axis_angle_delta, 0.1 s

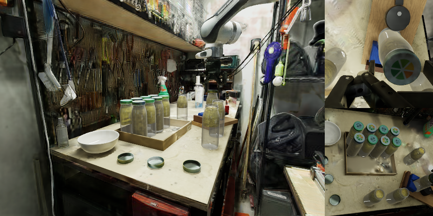R 476 -380 181, 0 0 -100, -95 31 0, 73. Camera 311 492 262, 46 -87 -19, -88 -47 -1

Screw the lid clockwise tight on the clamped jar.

position: -0.1 0.0 0.0; rotation: -0.03 -0.01 -1.00 0.5; gripper: 3.3
